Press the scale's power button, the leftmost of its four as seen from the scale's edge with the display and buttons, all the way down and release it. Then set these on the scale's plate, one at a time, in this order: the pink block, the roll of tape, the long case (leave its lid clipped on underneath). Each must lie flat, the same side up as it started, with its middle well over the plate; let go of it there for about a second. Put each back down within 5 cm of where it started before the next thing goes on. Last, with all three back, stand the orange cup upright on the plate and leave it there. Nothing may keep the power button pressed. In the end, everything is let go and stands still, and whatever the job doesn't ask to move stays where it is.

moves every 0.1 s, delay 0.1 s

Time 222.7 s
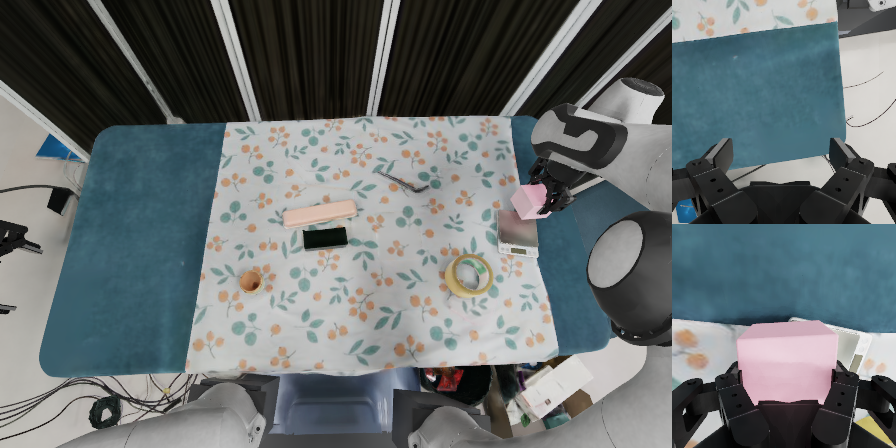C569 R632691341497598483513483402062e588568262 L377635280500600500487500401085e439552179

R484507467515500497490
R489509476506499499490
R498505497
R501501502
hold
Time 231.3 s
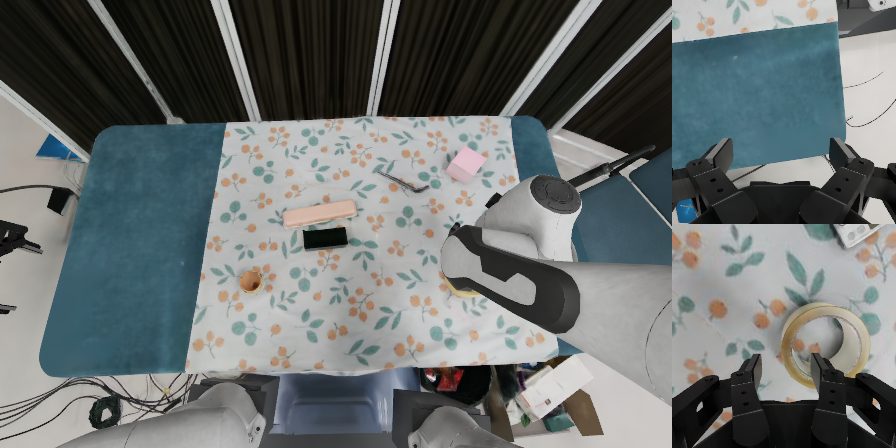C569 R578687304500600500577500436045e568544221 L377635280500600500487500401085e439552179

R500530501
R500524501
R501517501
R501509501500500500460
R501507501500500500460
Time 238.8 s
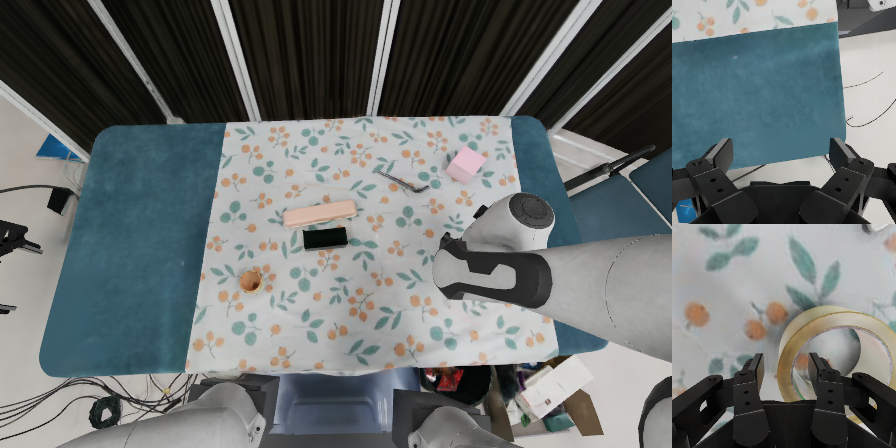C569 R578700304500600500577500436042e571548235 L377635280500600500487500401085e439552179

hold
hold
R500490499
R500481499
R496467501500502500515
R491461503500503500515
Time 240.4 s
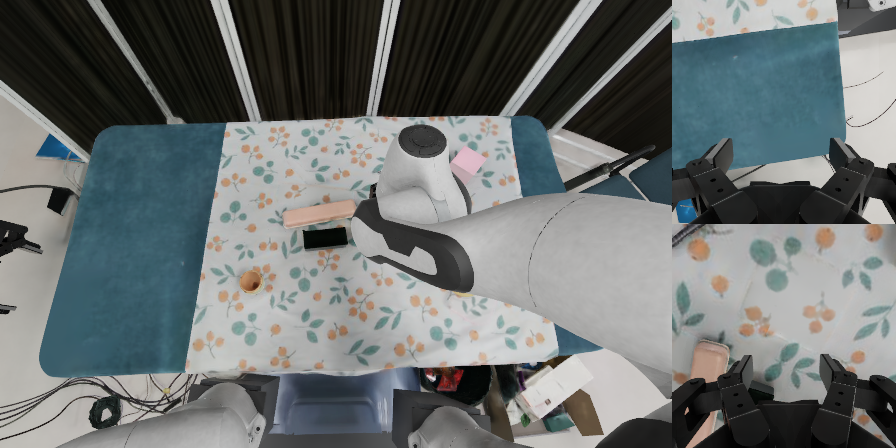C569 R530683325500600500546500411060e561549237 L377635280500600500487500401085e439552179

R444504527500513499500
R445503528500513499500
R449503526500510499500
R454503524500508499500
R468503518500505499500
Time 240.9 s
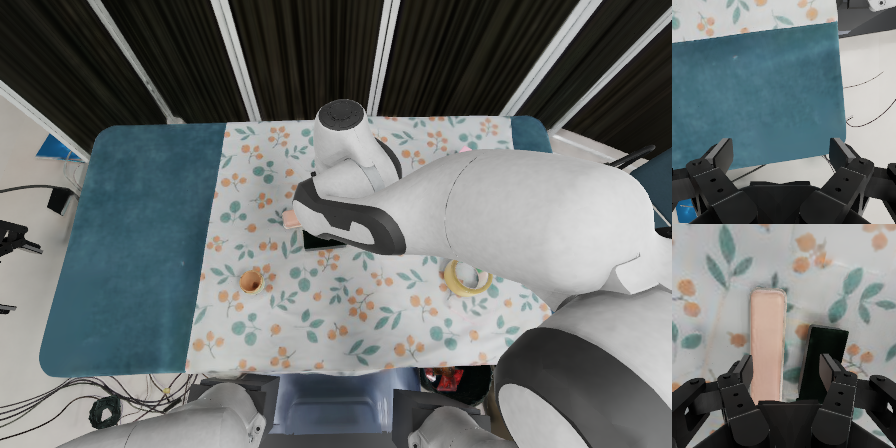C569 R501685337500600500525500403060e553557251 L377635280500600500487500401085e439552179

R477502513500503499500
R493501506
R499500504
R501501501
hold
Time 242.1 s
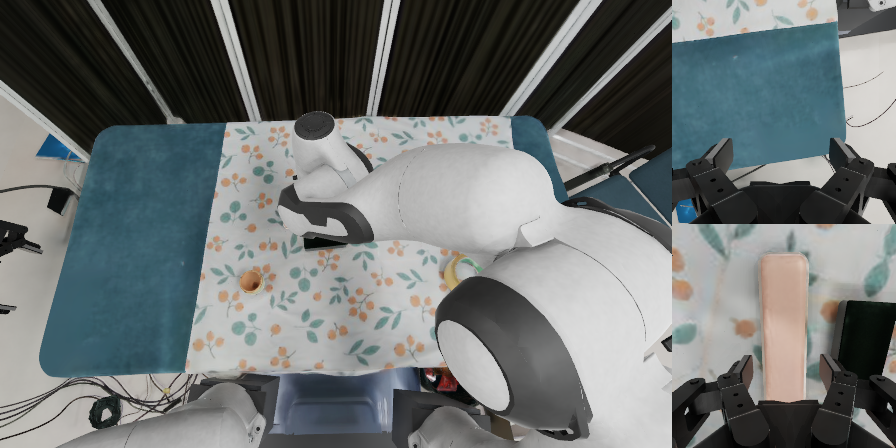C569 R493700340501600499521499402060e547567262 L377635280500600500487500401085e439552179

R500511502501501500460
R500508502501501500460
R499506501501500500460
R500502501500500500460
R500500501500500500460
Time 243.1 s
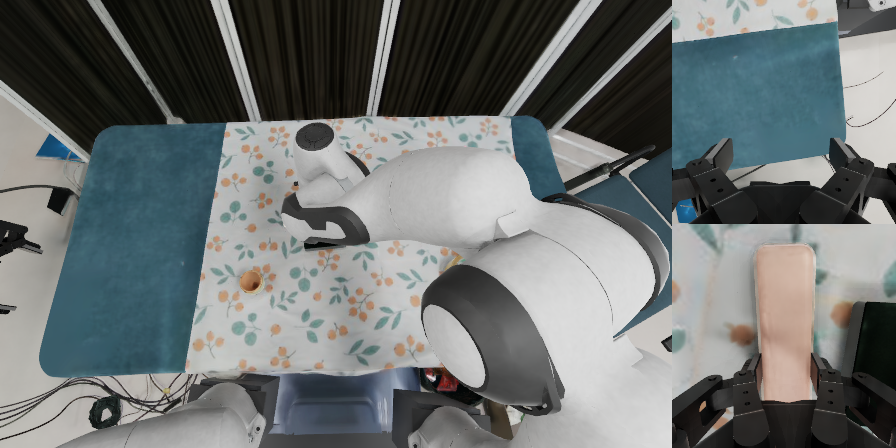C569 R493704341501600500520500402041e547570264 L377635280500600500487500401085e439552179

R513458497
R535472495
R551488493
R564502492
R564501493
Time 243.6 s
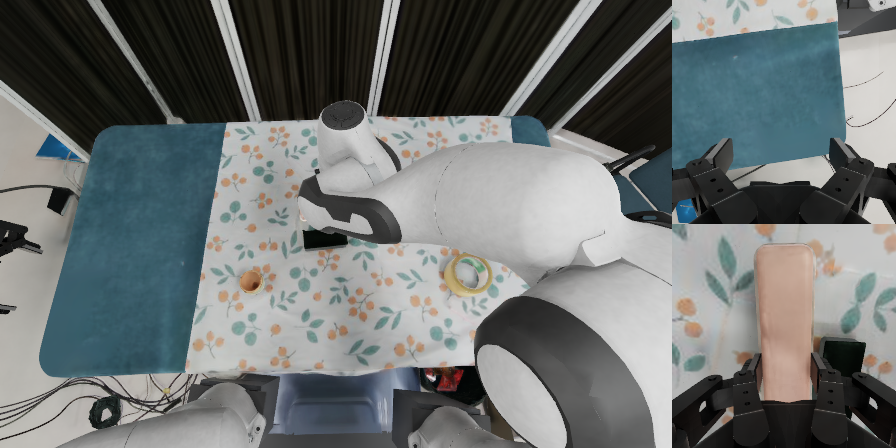C569 R509691340501600499520499402041e554560255 L377635280500600500487500401085e439552179

R562498492
R561498491
R563500492
R563500493
R563499493
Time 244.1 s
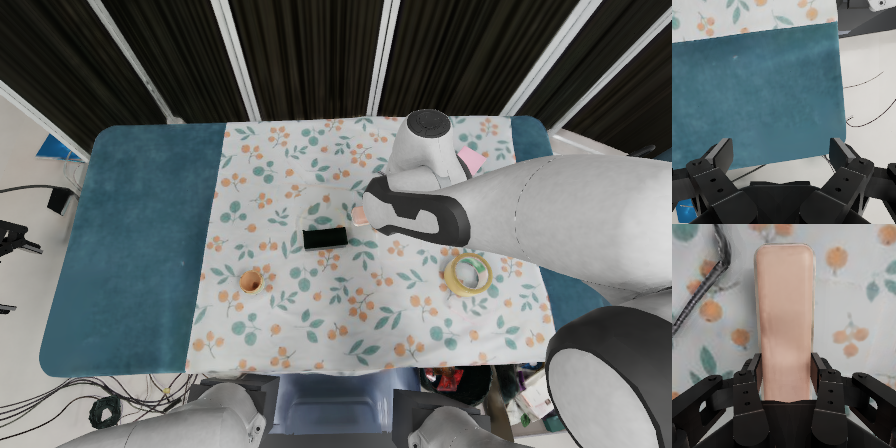C569 R543691337501600500520499402041e564554249 L377635280500600500487500401085e439552179

R562499493
R562499493
R562499493
R562499493
R562500493
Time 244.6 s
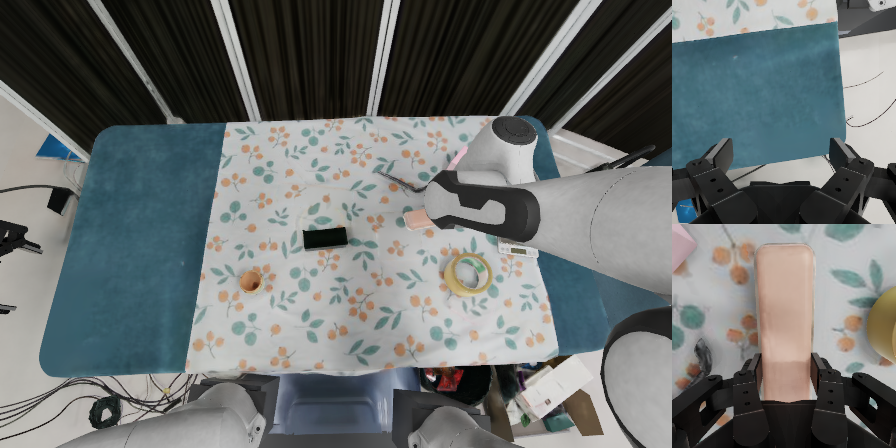C569 R577691334501600500520499402041e573553245 L377635280500600500487500401085e439552179

R562500494
R562500495
R563500495
R562500495
R555505496
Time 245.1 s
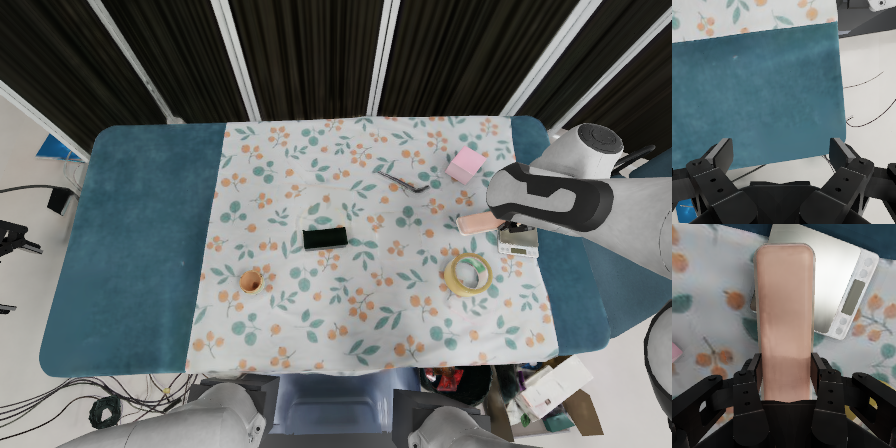C569 R610690330501600500520500402041e582554245 L377635280500600500487500401085e439552179

R549511497
R528519498
R512521500
R499512502
R499502502
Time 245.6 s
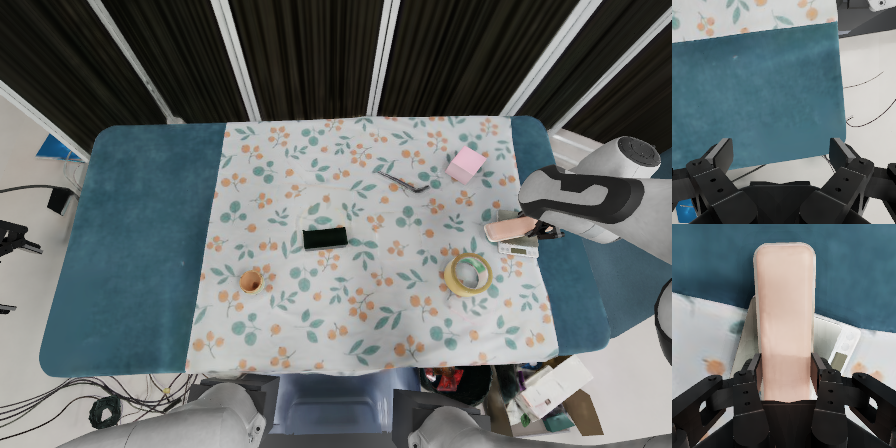C569 R627698329500600500521499402041e589558249 L377635280500600500487500401085e439552179

R501496501
R500498499
hold
hold
hold
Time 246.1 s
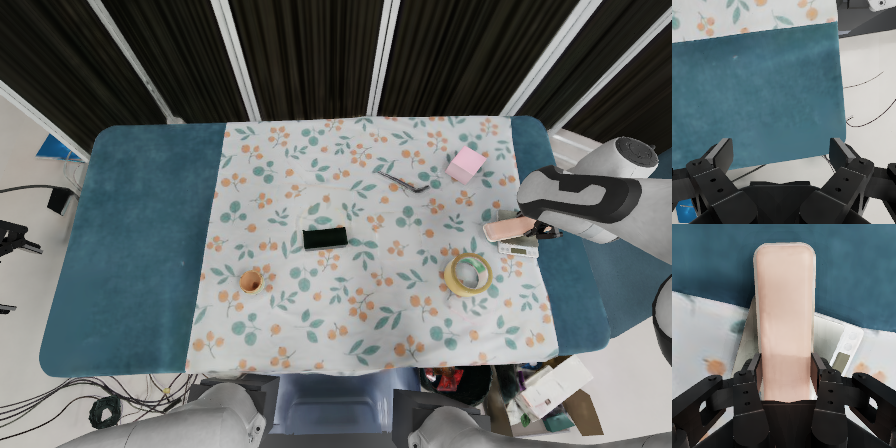C569 R627698329500600500520500402041e589559250 L377635280500600500487500401085e439552179

hold
R500505500
R500509500
R500511500
R500510501
R501504501500500500519
R501501501500500500519
R500501501500500500519
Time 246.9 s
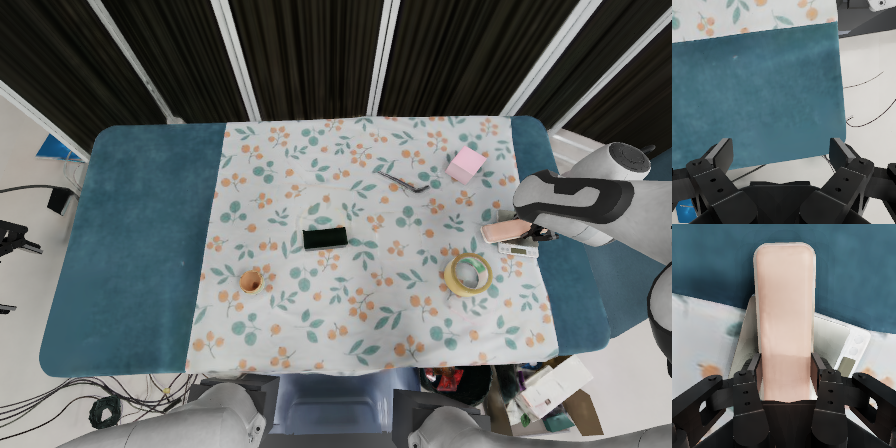C569 R627701329500600500520500402044e590560251 L377635280500600500487500401085e439552179

R500501500500500500513
hold
hold
hold
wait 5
R500500500500500500460
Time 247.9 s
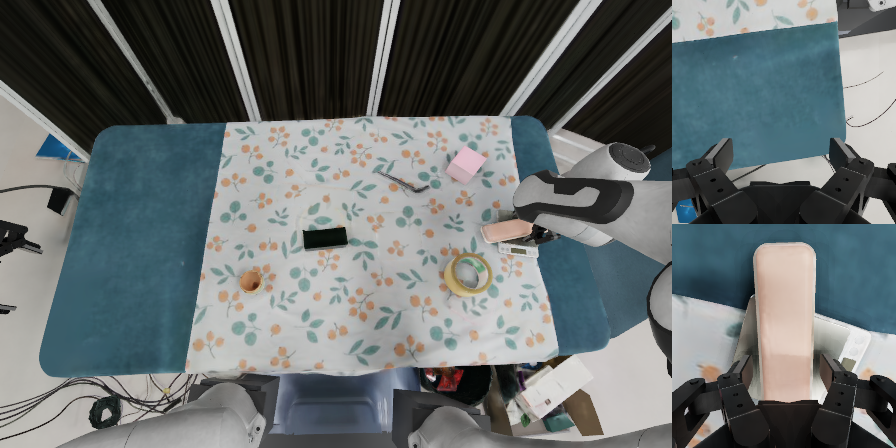C569 R627701329500600500520500402060e590560252 L377635280500600500487500401085e439552179

R500500500500500500460
R500500500500500500460
R500500500500500500460
R500501500500500500460
R500500500500500500460
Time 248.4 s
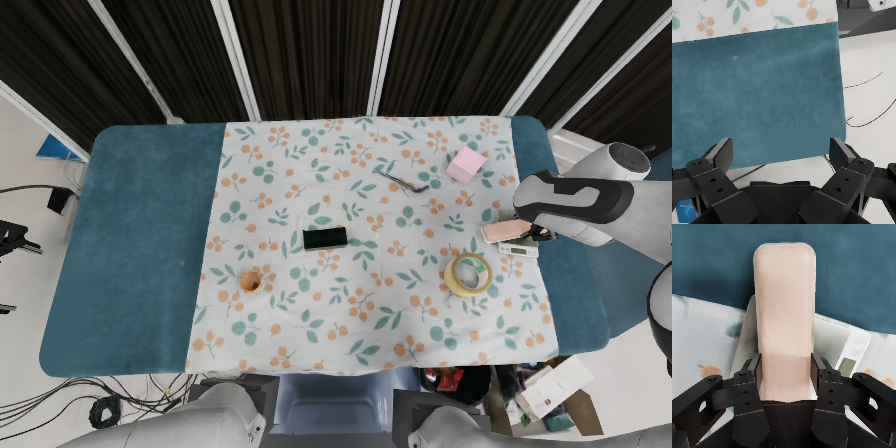C569 R627701329500600500520500402041e590560251 L377635280500600500487500401085e439552179

R499491500500500500460
R497481500
R478476502
R460479503
R442492505
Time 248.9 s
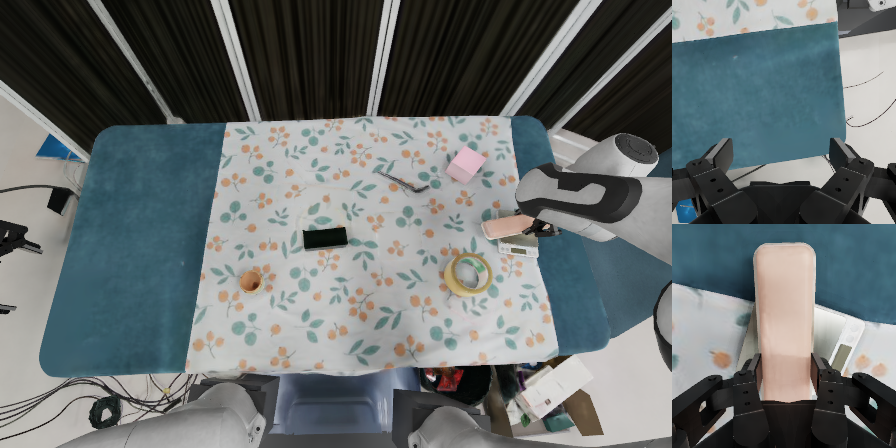C569 R622695330500600500521500402041e587557248 L377635280500600500487500401085e439552179

R439498505
R439500505
R438498505
R438497506
R439498506
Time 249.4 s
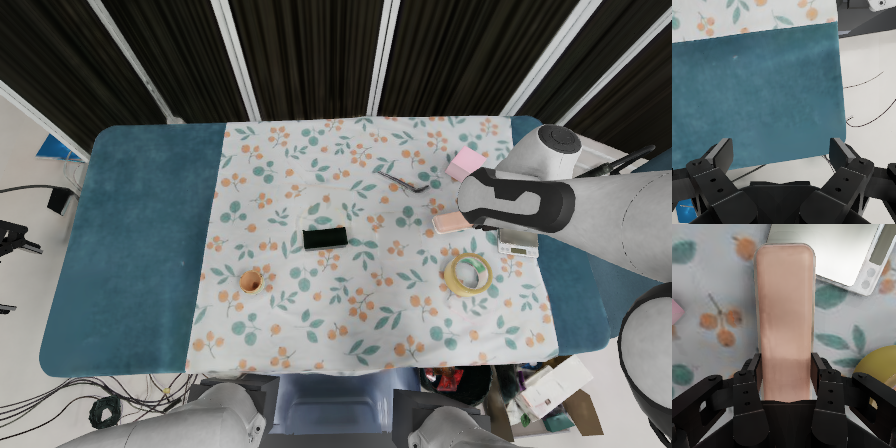C569 R589694333500600500521500402041e577554247 L377635280500600500487500401085e439552179

R439499506
R439499506
R439499507
R439500508
R439500507
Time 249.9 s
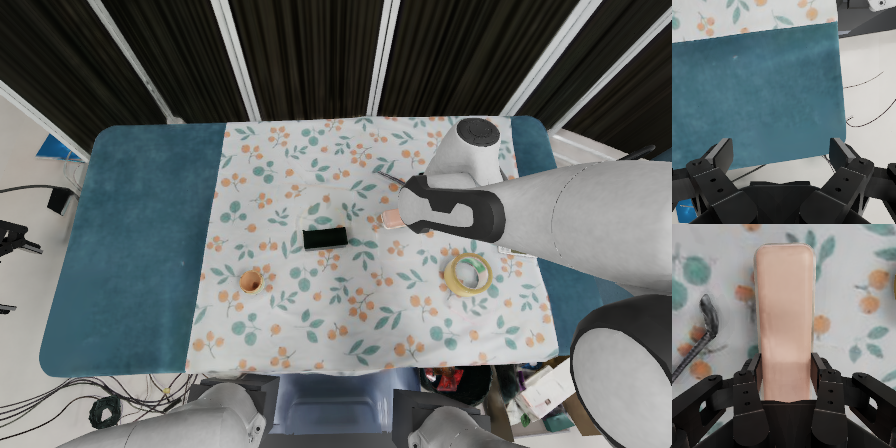C569 R556694336500600500521500402041e567554249 L377635280500600500487500401085e439552179

R439499507
R439499507
R439499508
R439500508
R439499509
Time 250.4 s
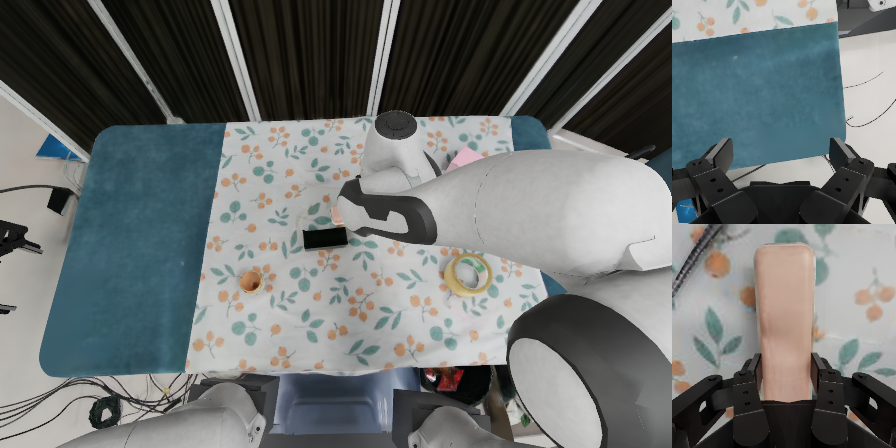C569 R523694339500600500521500402041e557558254 L377635280500600500487500401085e439552179

R440500509
R442500508
R458513506
R472523505
R491527504
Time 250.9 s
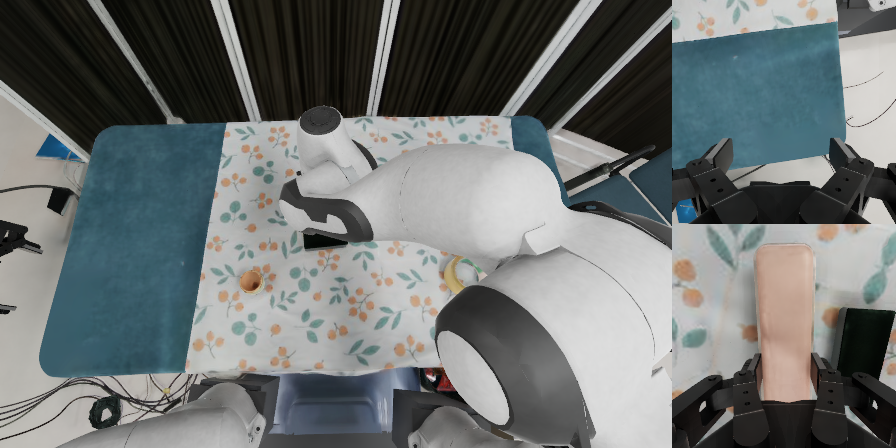C569 R494697342500600500521500402041e547566260 L377635280500600500487500401085e439552179

R498520504
R502509502
R501506501
R500504501500500500519
R500501501500500500519
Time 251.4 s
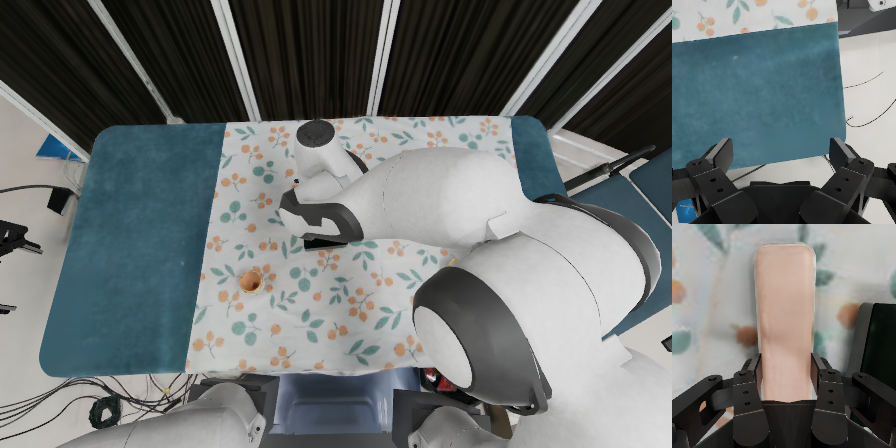C569 R493706342500600500520500402041e544571264 L377635280500600500487500401085e439552179

R500499501500500500519
R500499500500500500513
hold
hold
hold
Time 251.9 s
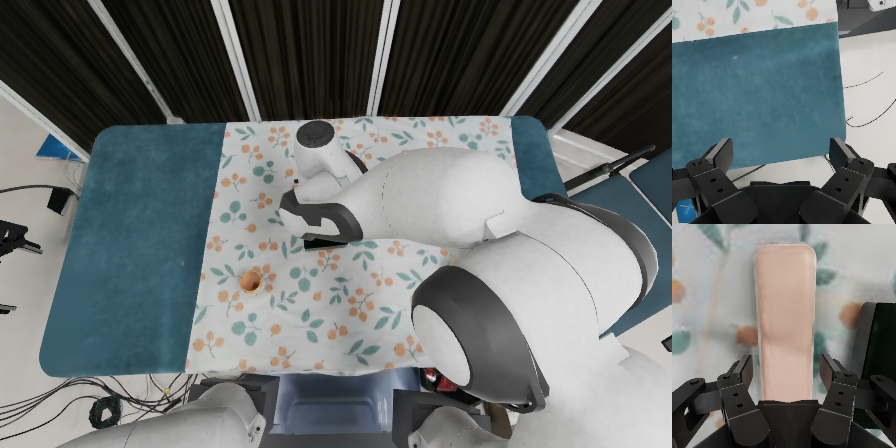C569 R493706343500600500520500402060e544571264 L377635280500600500487500401085e439552179

R501489500
R501478500
R500461499500500500522
R500453497500500500522
R490459485500500500519
R481470473499500500510
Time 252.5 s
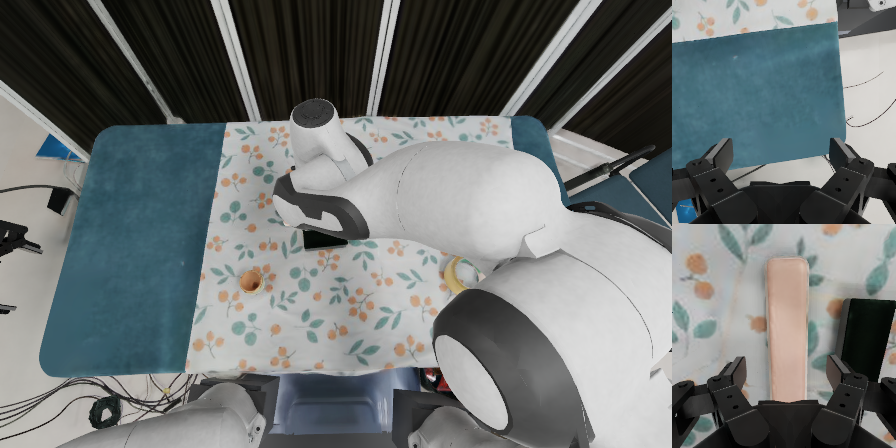C569 R492690342500600500520500402076e546564258 L377635280500600500487500401085e439552179

R467486457
R462493451
R461499448
R461502449
R461504451
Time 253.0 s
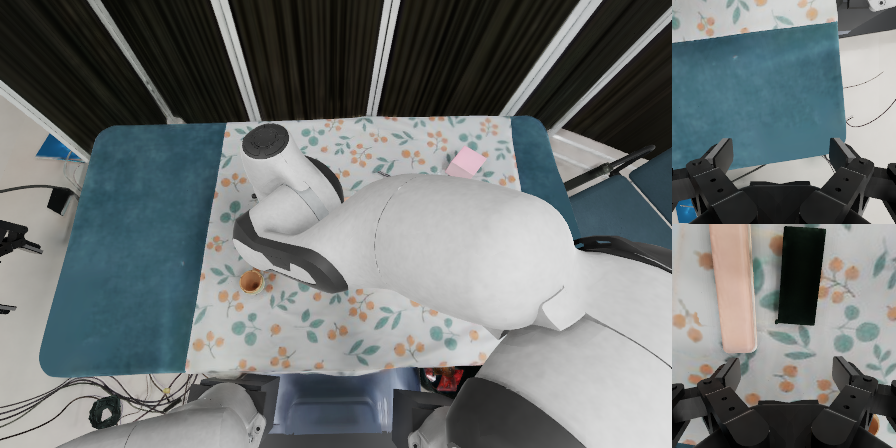C569 R475683319500600499521499402081e543557247 L377635280500600500487500401085e439552179

R461504451
R464503454
R467503458
R476502471
R484502481
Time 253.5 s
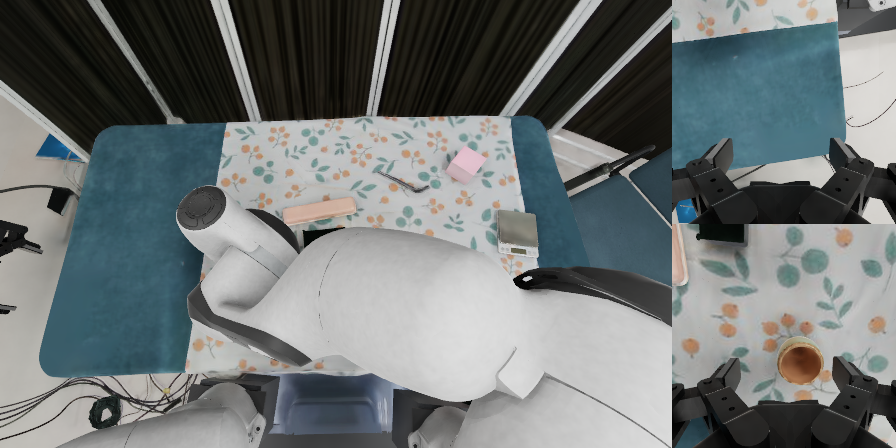C569 R456685295500600499521499402081e537556241 L377635280500600500487500401085e439552179

R495502494
R499502499
hold
hold
R500510501
R500518500
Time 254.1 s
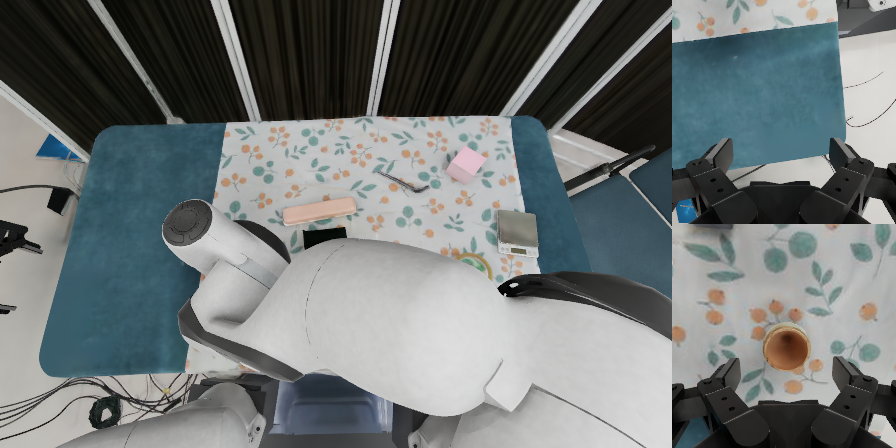C569 R453686292500600500520499402081e535557241 L377635280500600500487500401085e439552179

R499529500
R499532500
R499526501
R499518502
R499509502501500500460
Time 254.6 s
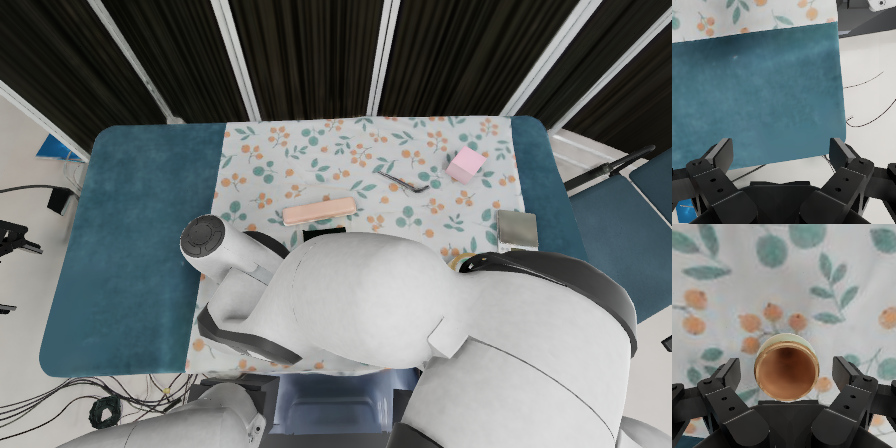C569 R453699291500600499520499402081e531562246 L377635280500600500487500401085e439552179

R499507500501500500460
R499505500500500500460
R500502500500500500460
R500499501500500500460
R500499500500500500460
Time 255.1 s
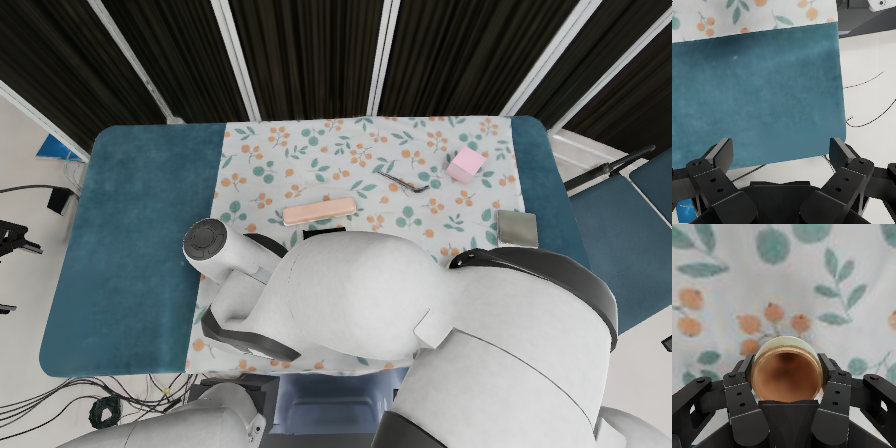C569 R453702292500600500520500402053e530563247 L377635280500600500487500401085e439552179

R501499500500500500460
R501499500500500500460
R503489500
R505480500
R525474504
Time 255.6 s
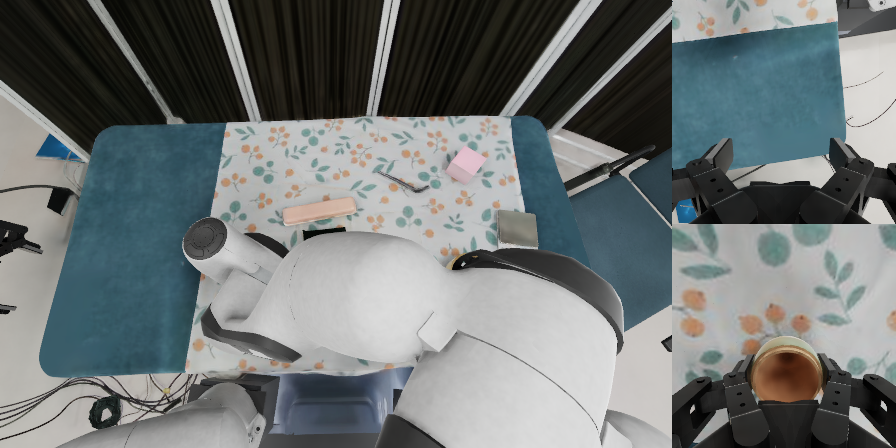C569 R453700292500600500520500402053e532562246 L377635280500600500487500401085e439552179

R544477508
R561487511
R563492512
R562497510
R563499511
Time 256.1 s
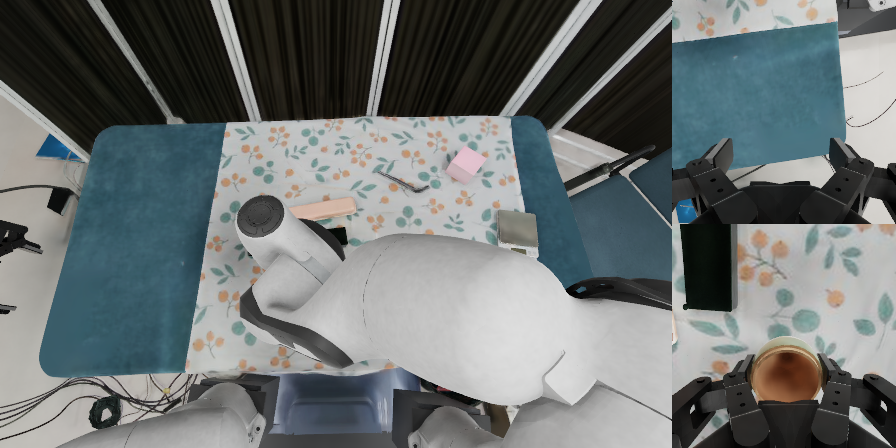C569 R479691298501600500520500402053e544552238 L377635280500600500487500401085e439552179

R563500512
R563500512
R562499513
R563499512
R563500512
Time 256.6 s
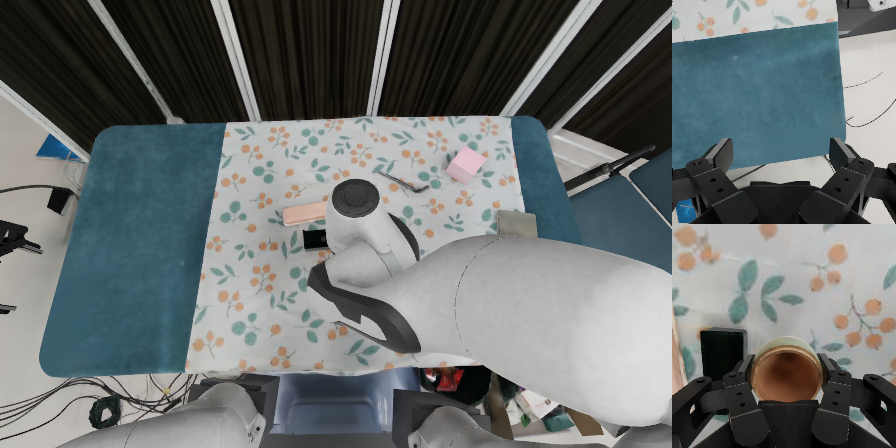C569 R512691305500600500520500402053e555548233 L377635280500600500487500401085e439552179

R563500512
R562500513
R562499513
R563499513
R563500513
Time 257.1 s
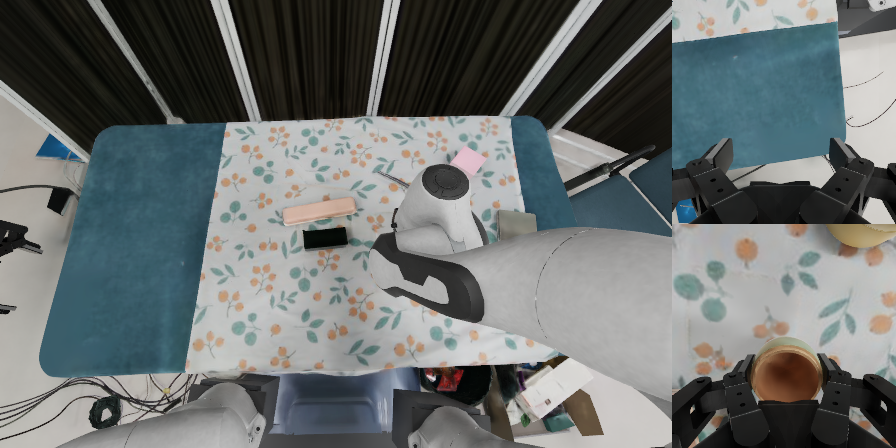C569 R546691312500600500520500402053e562547232 L377635280500600500487500401085e439552179

R562500513
R561501514
R563501515
R564500515
R562500514
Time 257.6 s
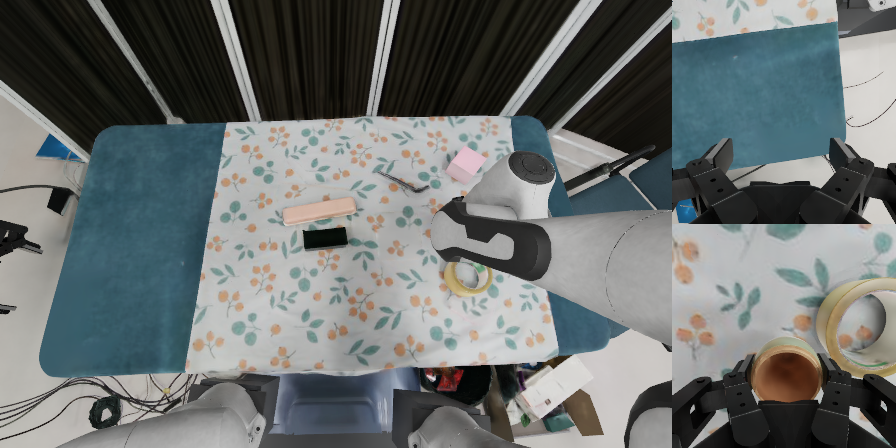C569 R580691319500600500520500402053e570548236 L377635280500600500487500401085e439552179

R561500514
R562501515
R563502515
R559503514
R553504513
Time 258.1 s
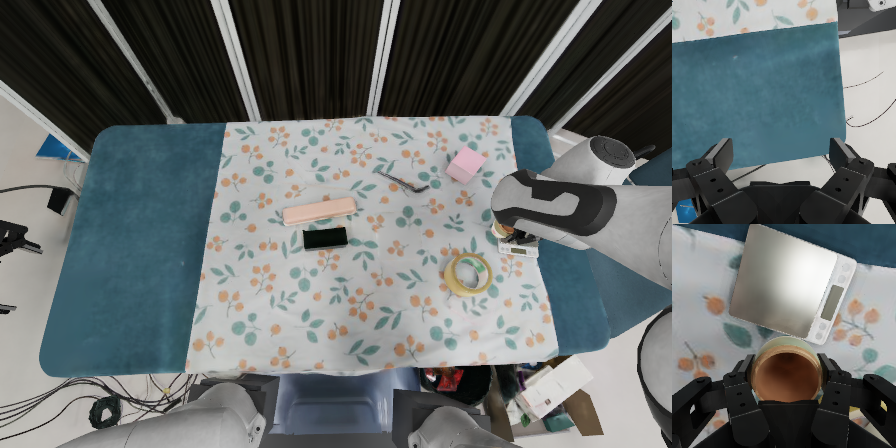C569 R613691326500600500520500402053e579552243 L377635280500600500487500401085e439552179

R537506510
R524507507
R508505504
R502501502
R499499501
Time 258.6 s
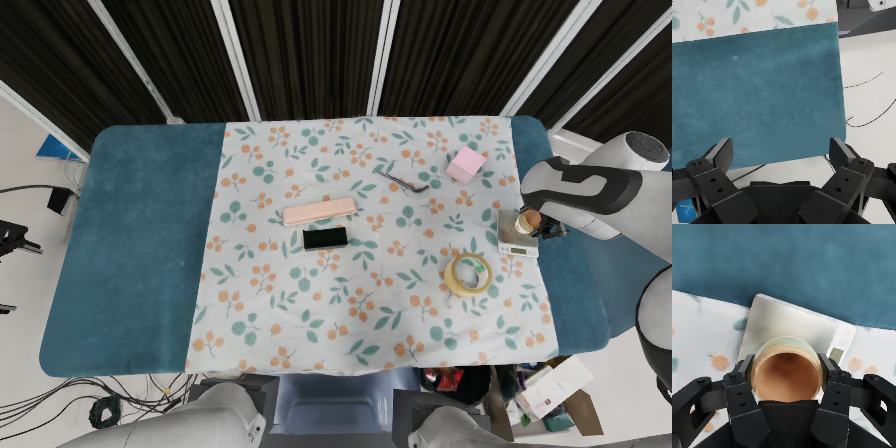C569 R627694329500600500520500402053e585557249 L377635280500600500487500401085e439552179

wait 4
R500505500
R500509500
R500511501
R500510502
R501504502500500500528
R501502502500500500528
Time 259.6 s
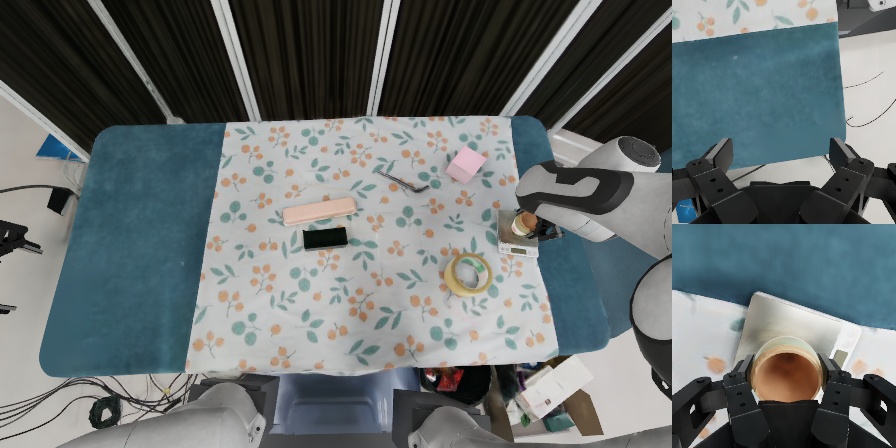C569 R627697329500600500520500402053e585558251 L377635280500600500487500401085e439552179

R501500501500500500528
R501501500500500500522
R501501500500500500513
hold
hold
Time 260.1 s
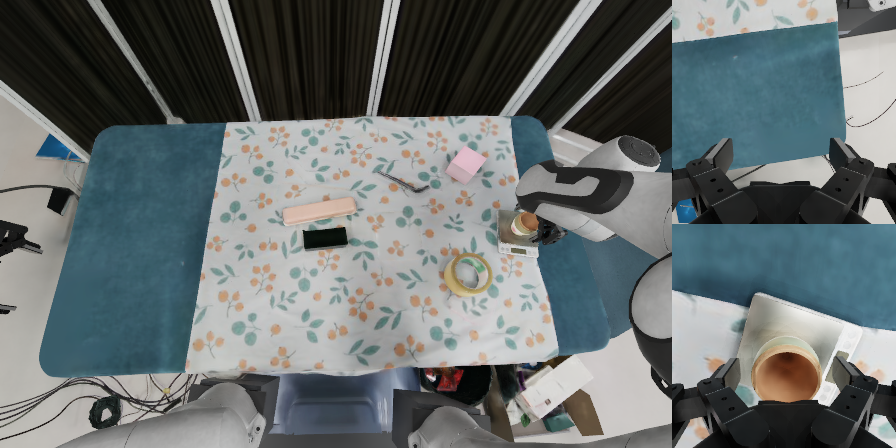C569 R627697329500600500520500402082e585558251 L377635280500600500487500401085e439552179

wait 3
R500489500
R500478500
R498457498
R496445495
R485448488
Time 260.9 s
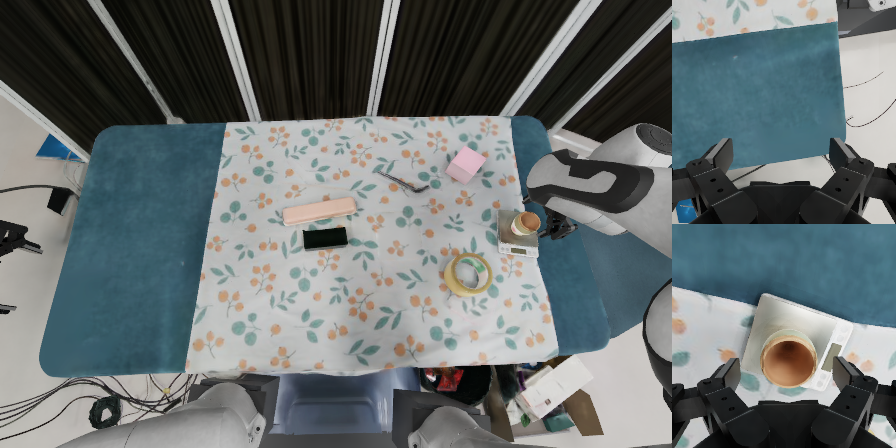C569 R627686330500600500521500402082e583554245 L377635280500600500487500401085e439552179

R475458482
R474481481
R479493484
R490502491
R497501497
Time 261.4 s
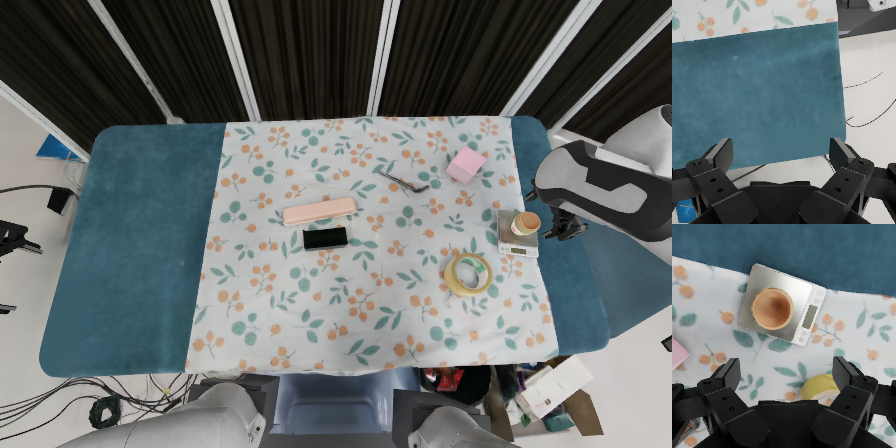C569 R617671323499600500521500402082e577547231 L377635280500600500487500401085e439552179

hold
hold
hold
hold
hold
hold
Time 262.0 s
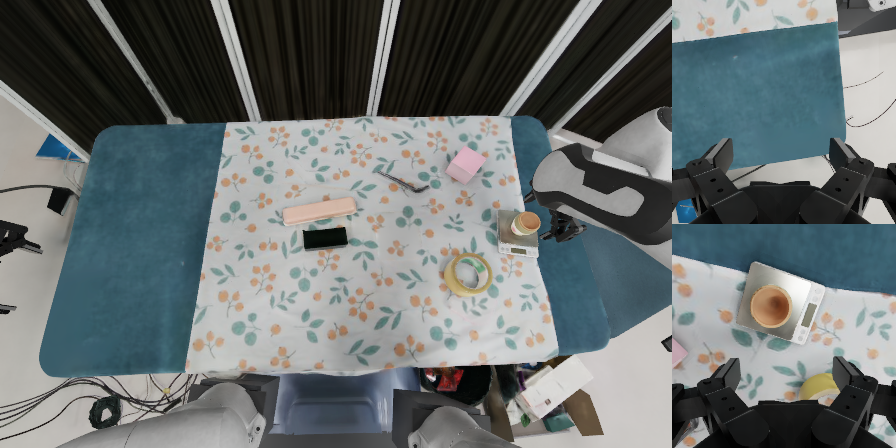C569 R617671323500600500520500402082e576546230 L377635280500600500487500401085e439552179

hold
hold
hold
hold
hold
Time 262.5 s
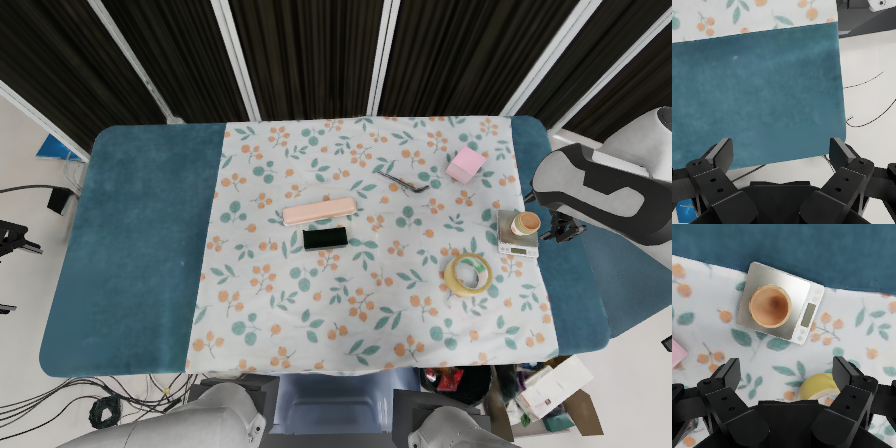C569 R617671322500600500520500402082e576546230 L377635280500600500487500401085e439552179

hold
hold
hold
hold
hold
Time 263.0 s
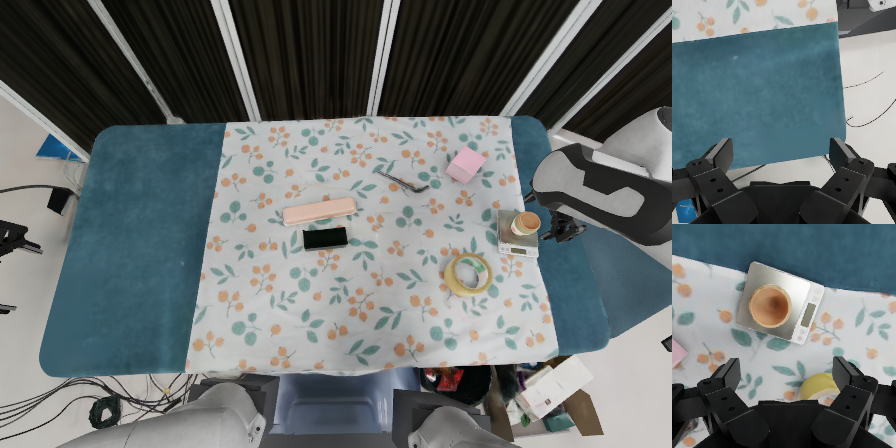C569 R617671322500600500520500402082e576546230 L377635280500600500487500401085e439552179

done
